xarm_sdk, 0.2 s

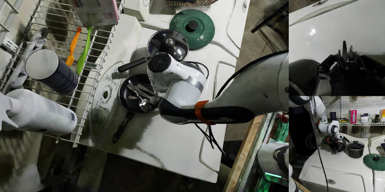R 525 14 51, -22 1 -97, 7 100 0, 38. Camera 522 235 843, 13 -23 -96, -87 -50 0
arm.set_servo_cartesian([525.1, 14.2, 51.2, -179.8, -12.9, 175.7])
arm.set_gripper_position(365)

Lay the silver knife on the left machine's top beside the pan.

arm.set_servo_cartesian([524.2, 12.1, 50.4, -179.8, -12.8, 176.2])
arm.set_gripper_position(370)
